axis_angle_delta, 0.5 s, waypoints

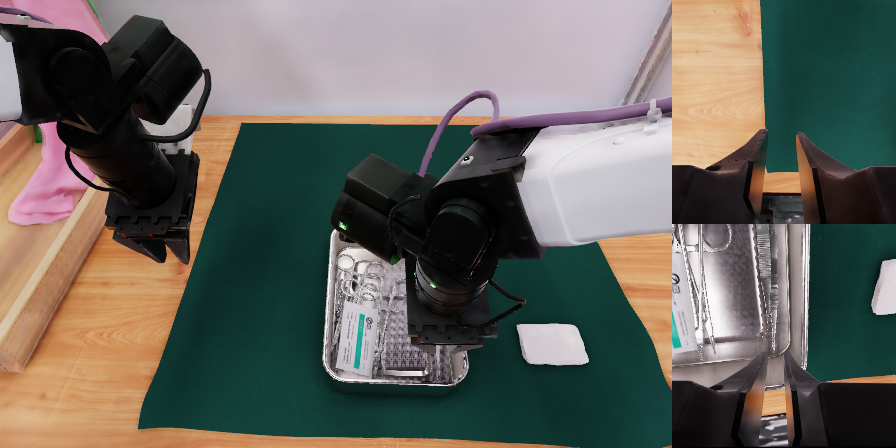R 184 -114 65, 38 -13 -92, -7 -99 11, 14. L 265 188 119, 36 1 -93, 0 -100 -1, 25. Camera -69 -10 494, 71 2 -70, 2 -100 -1

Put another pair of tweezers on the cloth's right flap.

right position: 0.5 -0.4 -1.5; rotation: 0.50 -0.79 -0.35 3.0; gripper: 1.3
left position: 0.0 0.0 0.0; rotation: 0.46 0.89 -0.01 0.1; gripper: 2.6
